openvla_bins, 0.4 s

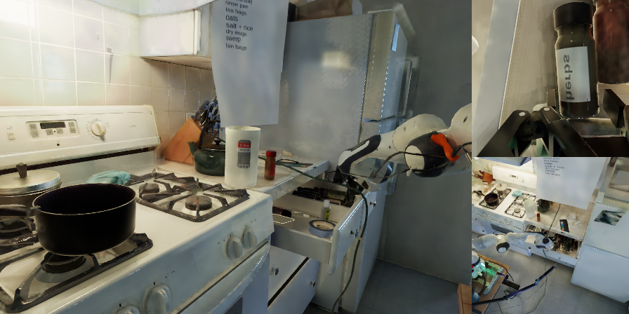R 476 234 1326, -25 83 50, 39 -39 83, 55. Camera 317, 5 -98 -20

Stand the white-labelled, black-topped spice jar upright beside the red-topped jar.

129 127 133 133 128 124 148
